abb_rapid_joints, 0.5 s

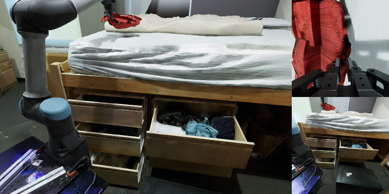R joints -175 -76 59 -104 -81 75, 673 227 1346, 50 19 -85, -79 -31 -53, 10. Camera -354 -686 1432, 75 46 -48, 52 -85 0
MoveAbsJ [-175.4,-75.9,59.0,-104.0,-81.2,75.4], vmax, fine, tool0;
g_MoveTo 10.2;

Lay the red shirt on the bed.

MoveAbsJ [-174.8,-77.5,63.4,-107.0,-81.5,75.9], vmax, fine, tool0;
g_MoveTo 0.2;
